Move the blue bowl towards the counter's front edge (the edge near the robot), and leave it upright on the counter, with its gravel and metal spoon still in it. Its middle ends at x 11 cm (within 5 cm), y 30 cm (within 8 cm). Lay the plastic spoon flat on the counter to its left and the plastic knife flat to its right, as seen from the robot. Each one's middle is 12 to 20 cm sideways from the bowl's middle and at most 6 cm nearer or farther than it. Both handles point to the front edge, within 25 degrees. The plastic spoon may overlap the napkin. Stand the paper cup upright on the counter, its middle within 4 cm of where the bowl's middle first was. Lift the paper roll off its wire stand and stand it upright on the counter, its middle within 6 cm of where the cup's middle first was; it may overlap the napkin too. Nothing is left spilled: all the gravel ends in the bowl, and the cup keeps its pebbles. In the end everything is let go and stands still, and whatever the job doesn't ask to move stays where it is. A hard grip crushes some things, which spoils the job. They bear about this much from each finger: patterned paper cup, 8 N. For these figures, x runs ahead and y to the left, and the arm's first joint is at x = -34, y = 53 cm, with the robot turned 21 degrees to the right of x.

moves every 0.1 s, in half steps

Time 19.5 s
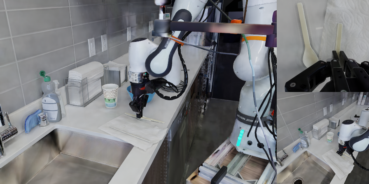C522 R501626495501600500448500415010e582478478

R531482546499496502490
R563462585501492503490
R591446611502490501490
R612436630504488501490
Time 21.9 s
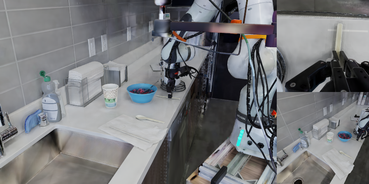C522 R546634571498600496465496406010e592486504

R496512519507502497490
R496510517505502496490
R495510514505502496490
R496512512505504496490
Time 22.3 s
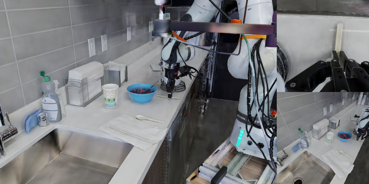C522 R546634572499600498465498406010e592487505

R495510507
R498506503
hold
hold
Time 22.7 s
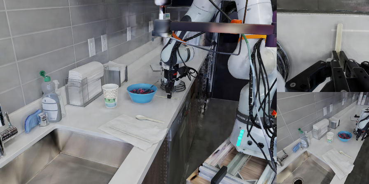C522 R545635573500600499463499407010e591487505

hold
hold
R503502499500498500514
R503502499500498500514
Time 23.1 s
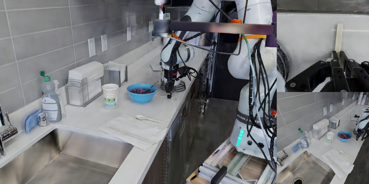C522 R546635573500600500463499407014e591487505

R503502499500500500514
R501502498499500502506
R501474498
R501446498
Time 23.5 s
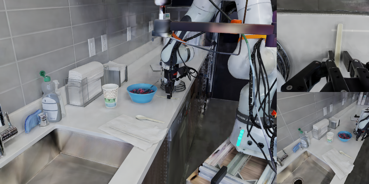C522 R546635574500600500463500407024e591487505

R498396496500498500500
R496350492
R462332464509494497500
R431334435518488495500
